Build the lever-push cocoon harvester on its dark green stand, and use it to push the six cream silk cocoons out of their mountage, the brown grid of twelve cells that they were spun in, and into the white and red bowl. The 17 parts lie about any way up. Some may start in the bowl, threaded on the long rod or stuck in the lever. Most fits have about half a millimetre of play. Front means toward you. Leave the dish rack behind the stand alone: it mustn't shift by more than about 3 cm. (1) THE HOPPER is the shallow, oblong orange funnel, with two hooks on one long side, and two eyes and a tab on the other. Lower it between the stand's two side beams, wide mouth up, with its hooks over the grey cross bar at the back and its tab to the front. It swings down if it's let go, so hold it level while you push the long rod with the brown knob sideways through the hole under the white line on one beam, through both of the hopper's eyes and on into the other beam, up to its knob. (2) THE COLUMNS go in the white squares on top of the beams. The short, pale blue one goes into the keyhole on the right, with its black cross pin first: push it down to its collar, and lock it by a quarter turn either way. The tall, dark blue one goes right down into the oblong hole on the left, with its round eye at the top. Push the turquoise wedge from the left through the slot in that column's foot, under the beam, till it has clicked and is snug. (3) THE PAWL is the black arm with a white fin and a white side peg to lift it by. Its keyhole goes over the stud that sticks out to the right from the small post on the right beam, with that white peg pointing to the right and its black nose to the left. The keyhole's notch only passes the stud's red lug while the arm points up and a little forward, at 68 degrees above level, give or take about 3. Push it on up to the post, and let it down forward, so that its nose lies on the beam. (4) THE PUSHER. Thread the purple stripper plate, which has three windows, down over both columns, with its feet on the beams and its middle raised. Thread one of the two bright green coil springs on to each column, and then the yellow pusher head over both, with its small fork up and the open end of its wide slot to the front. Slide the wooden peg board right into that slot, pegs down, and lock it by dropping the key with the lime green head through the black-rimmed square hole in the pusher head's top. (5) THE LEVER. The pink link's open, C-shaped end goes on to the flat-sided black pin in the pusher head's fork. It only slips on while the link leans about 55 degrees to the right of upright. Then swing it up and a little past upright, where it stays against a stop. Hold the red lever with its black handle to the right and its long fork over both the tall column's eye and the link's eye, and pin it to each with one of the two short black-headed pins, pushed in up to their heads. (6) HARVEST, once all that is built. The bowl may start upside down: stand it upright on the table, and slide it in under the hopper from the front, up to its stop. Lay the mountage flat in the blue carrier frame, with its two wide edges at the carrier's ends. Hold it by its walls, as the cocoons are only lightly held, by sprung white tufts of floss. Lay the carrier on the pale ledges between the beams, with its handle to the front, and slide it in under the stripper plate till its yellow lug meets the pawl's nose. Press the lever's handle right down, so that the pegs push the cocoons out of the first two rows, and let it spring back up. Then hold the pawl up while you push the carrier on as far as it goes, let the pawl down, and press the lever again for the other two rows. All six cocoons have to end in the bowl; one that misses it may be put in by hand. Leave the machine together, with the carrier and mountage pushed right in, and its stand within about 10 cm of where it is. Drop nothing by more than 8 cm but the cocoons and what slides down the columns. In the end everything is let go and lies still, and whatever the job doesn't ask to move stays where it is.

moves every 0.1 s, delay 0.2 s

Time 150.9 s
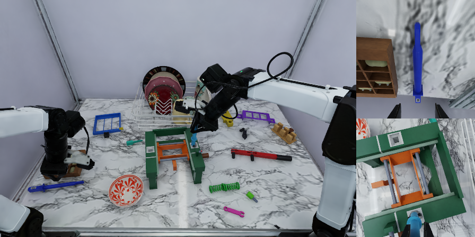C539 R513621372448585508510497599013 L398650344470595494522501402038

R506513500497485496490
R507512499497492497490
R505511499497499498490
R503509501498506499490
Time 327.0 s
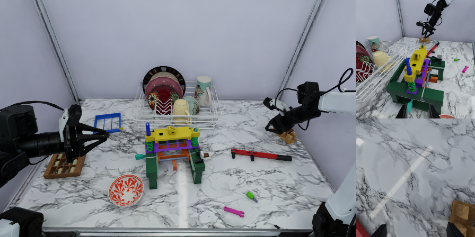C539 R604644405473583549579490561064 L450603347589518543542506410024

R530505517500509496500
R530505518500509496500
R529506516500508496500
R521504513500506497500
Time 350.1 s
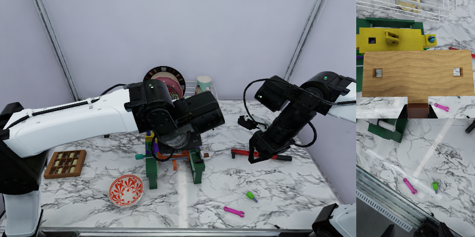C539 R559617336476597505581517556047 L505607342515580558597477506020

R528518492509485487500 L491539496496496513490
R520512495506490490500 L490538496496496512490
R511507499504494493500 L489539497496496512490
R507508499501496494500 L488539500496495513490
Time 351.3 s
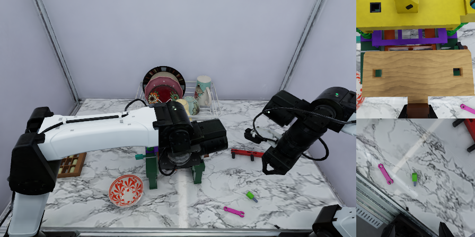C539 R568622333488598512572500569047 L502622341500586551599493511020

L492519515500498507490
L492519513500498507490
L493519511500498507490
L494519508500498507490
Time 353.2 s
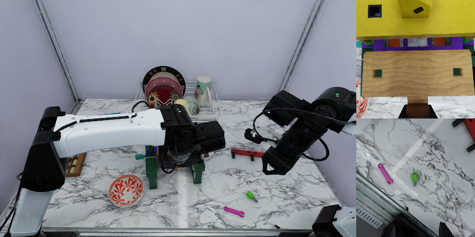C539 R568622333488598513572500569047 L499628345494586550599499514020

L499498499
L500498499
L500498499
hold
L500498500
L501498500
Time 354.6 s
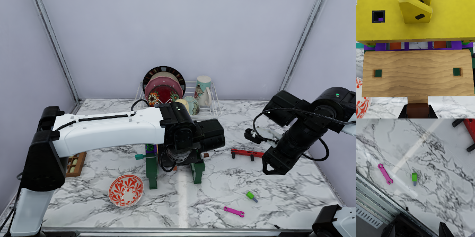C539 R568622333488598513572500569047 L499626346494586551599498514020

L503505503
L503505502
L503505502
L503505501
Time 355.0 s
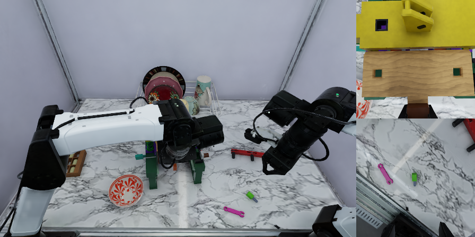C539 R568622333488598513572500569047 L499626347494586550599499515020

L503505501
L503505501
L503505501
L502504500
L502502499
L501500498
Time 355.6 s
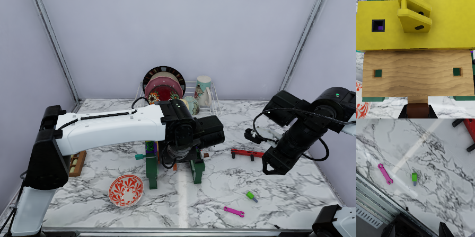C539 R568622333488598513572500569047 L499627348493586550599500515020

L501500499
hold
hold
hold
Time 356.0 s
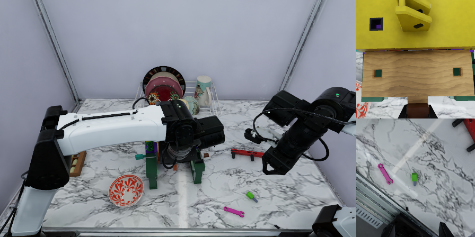C539 R568622333488598513572500569047 L499627348493586550599500515020

hold
L501500500
hold
L501500503
L500500504
L499500506
L499499507
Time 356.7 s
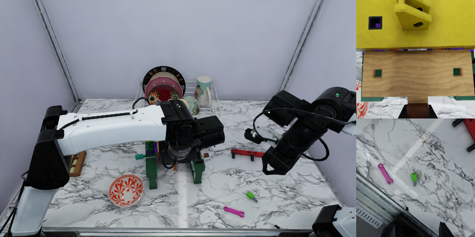C539 R568622333488598513572500569047 L499627348493587549599500515020

L499499507
L499499506
L499499506
L499499506
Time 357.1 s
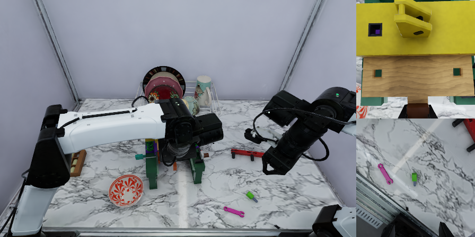C539 R568622333488598513572500569047 L499627350493587549599499515020

L499499507
L499499507
L499499507
L499500507
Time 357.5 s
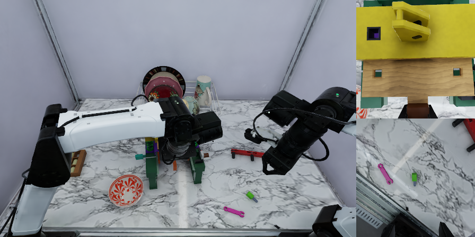C539 R568622333488598513572500569047 L499627351494587549599499514020

L499500509
L499500512502498500490
L499500511
L499501512
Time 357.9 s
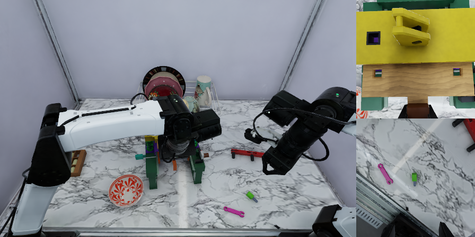C539 R568622333488598513572500569046 L499627352494587548599499514020

L499501512
L499501512
L499501514503499500490
L499501514503499500490
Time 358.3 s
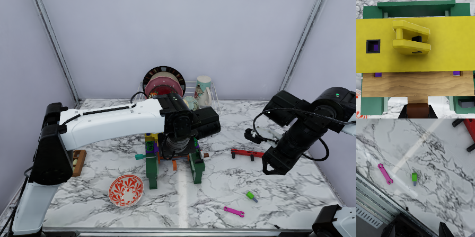C539 R568622333488598513572500569046 L499627354494587548599499514020

L499501513503499500490
L499501513503499500490
L499501513
L499501512
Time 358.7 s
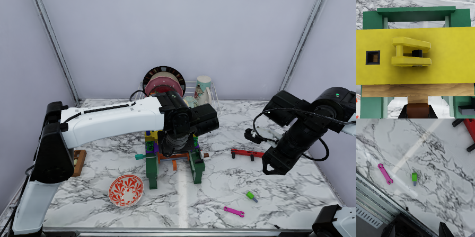C539 R568622333488598513572500569046 L498627356494587549599499514020

L499501512
L499501511
L499501510
L500501508
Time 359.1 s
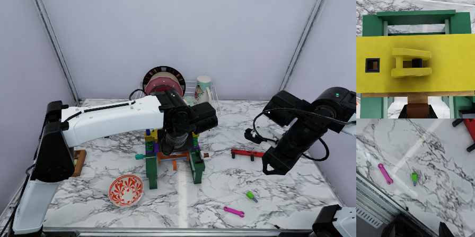C539 R568622333488598513572500569046 L498627358494587549599499514020

L500501507
L500501507
L500501506
L500501506
L500501505
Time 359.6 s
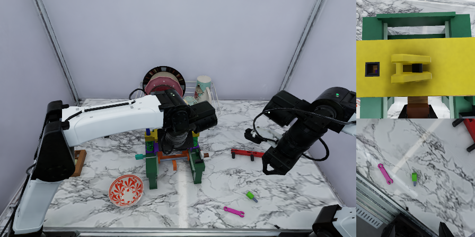C539 R568622333488598513572500569046 L498627359494587549599499514020

L500500503
L500500502
hold
hold
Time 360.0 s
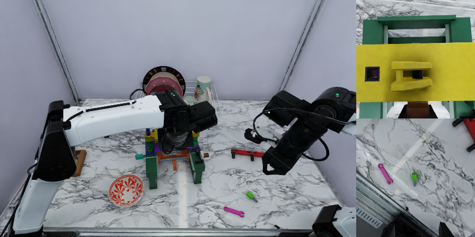C539 R568622333488598513572500569046 L498628360494586550599499514020

hold
R500500500500500500492 L500500501500499500514
R500500500500500500492 L500500501500499500514
R500500500500500500495 L500500501500499500513
L499500497
L500500493
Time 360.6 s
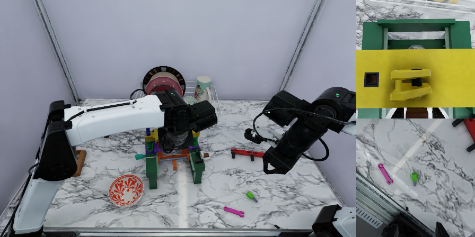C539 R568622333488598513572500569039 L498628361493586551599498516032

L500500493
L500500493
L500500494
R495512505494499495500 L501492488
R491525510489499489500 L502484483498502500500
R487537513484499485500 L503478480498502500500
R486541515483498484500 L502478479498502500500
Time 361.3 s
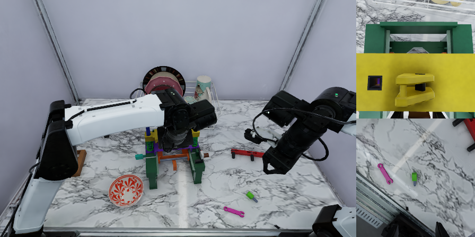C539 R567623333490599511572500569039 L498626361493585552599498517032

R488524513491498491500 L498487485497501501500
R487521514493498493500 L492483492496501499500
R488525513492498492500 L487477497494502497500
R489523511492498492500 L490476498495502496500
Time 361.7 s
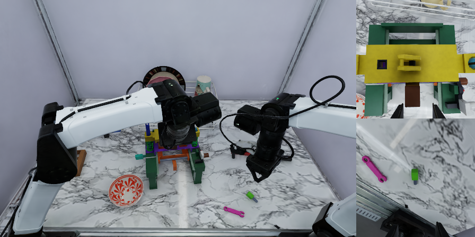C539 R565637335508599490572501570039 L499618357496585552599495515032

R492528509491498490500 L484468504494505490500
R494526507492498491500 L477463509493507486500
R494522508494498493500 L476462510493509485500
R496515507496498495500 L475459511496512480500
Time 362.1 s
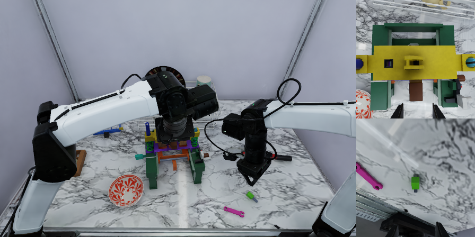C539 R563646337519596479571501570039 L496613358500588548599492514032

R496505507 L478465509497516479500
R496498507 L487481504497515484500
R496498507 L489479505500517481500
R497498506 L489480505503519479500
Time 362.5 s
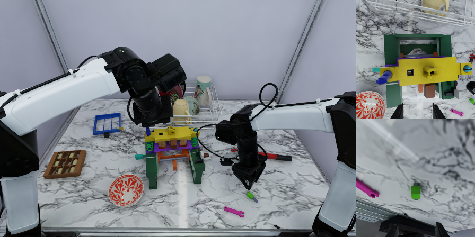C539 R563651337523594474571502570039 L486603361515588544597478511032

R497499505 L482484502506522478500
R498499504 L478475503510522476500
R500500502 L482472500515524475500
R502500501 L487475497518525476500
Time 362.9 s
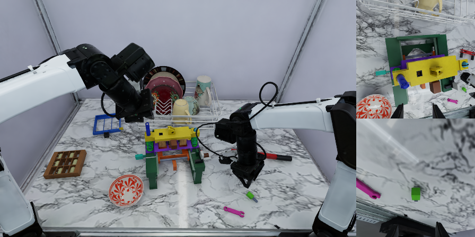C539 R562650338522594475571502570039 L476600363531586541594465501032

L488483494521525478500
L489486493523525480500
L490488490525524481500
L491487489528524482500
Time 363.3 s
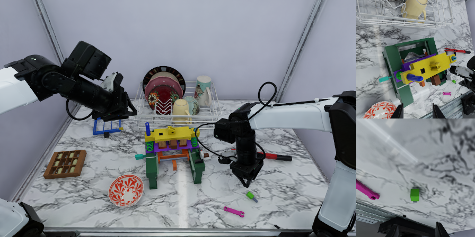C539 R562651339523594476570501571039 L465597362552573545585450483032

L492490487529523484500
L492492485531522486500
L493494484532521488500
L493497482533521489500
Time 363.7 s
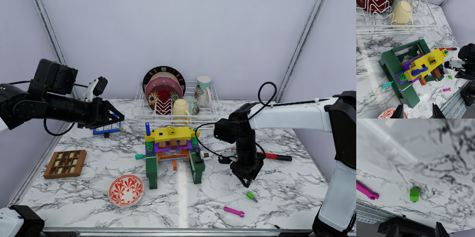C539 R562651339524594476570501572039 L457599357568555549573445460032

L494498482532520491500
L497498483530518492500
L500497485528516494500
L504495488522514495500
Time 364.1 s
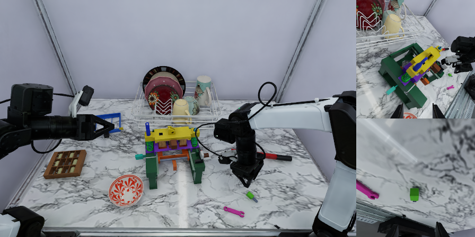C539 R562651339524594476570501572039 L452602353576540552565451442032

L503496490519512497500
L503496491517511497500
L502501491516510498500
L501503490515509498500
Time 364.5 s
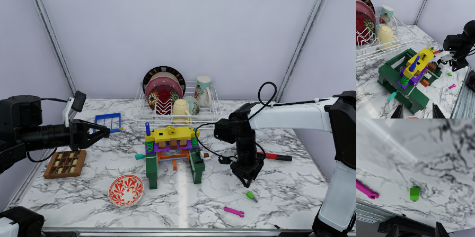C539 R562650339524594476570501572039 L450602350581529552559460430032

L501502490515509498500
L501501490515509498500
L501501492513508498500
L503500493511508498500
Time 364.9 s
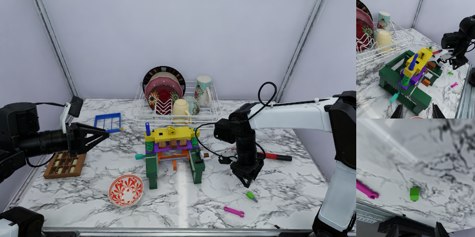C539 R562650339524594476570501572039 L449603349582524551557466425032

L504498494509507498500
L504498495507506499500
L503498495506506499500
L503499495506505499500
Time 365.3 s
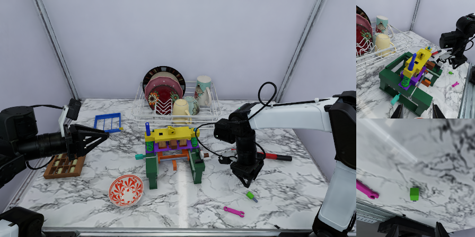C539 R562650339524594476570501572039 L449604348583521551555469422032

L503499496505505499500
L503499497504503499500
L502498499503502500500
hold
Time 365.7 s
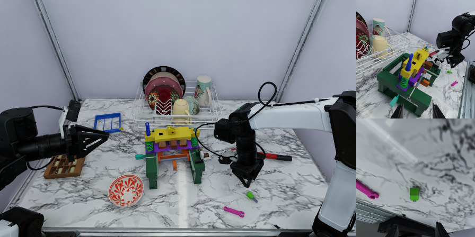C539 R562650339524594476570501572039 L450604347585519549552472419032

hold
hold
hold
R503512497
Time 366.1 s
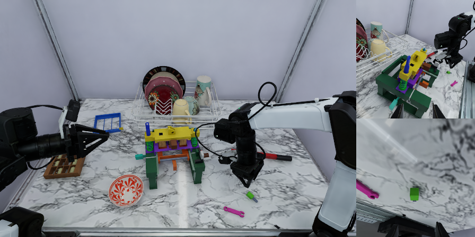C539 R562651339524594476570501572039 L450603347586517548551474418032

R505522494500499500500
R506524493
R504525495
R501523499
R501523499
R502521499
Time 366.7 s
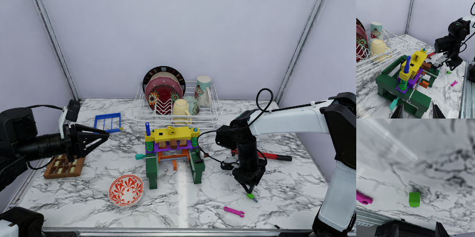C539 R564656336525593474570501572039 L450603347586517548551474418032

R501519499
R501517499
R501515499
R501515499
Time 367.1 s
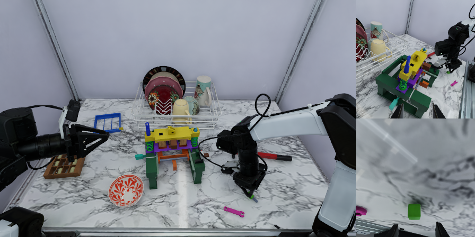C539 R565661335524594475570501572039 L450603347586517548551474418032

R502516498
R503516498
R503513498
R501510499
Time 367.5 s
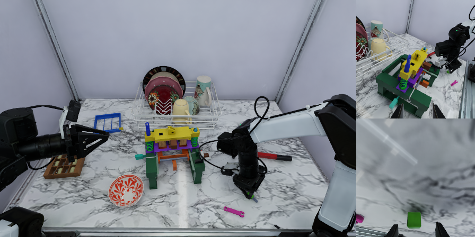C539 R565663335524594476570501572039 L450604347586518548551474418032

R501508499
R502508499
R502507498
R502506498
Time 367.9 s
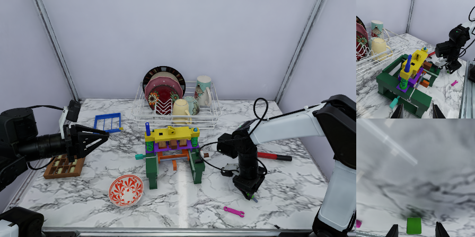C539 R565664335523594476570501572039 L450604347586518548551474418032

R501504499
hold
hold
hold
